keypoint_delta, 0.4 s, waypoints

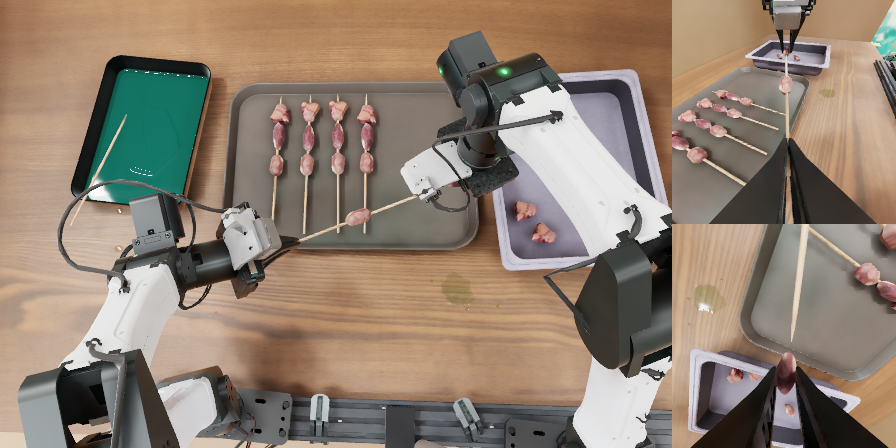R 154 767 311, -2 100 0, -44 -1 90, 20. L -98 777 215, 85 42 32, 36 0 -93, 3. Camera 880, -4 95 30, 100 4 0

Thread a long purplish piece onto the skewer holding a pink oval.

R490499498497501507507501488 L500500500499500505502500496
